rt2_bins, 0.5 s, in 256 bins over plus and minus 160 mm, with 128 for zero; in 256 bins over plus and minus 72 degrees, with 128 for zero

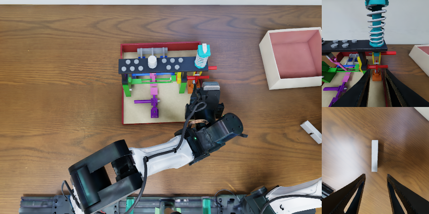R 207 -519 72, 21 15 -97, 63 -77 2, 46. L 333 -93 170, 97 4 -24, 4 -100 -1, 31. Camera 24 27 900, 32 0 -95, 0 -100 0

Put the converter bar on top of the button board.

0 128 129 127 129 128 128 128 128 128 128 128 128 128 168
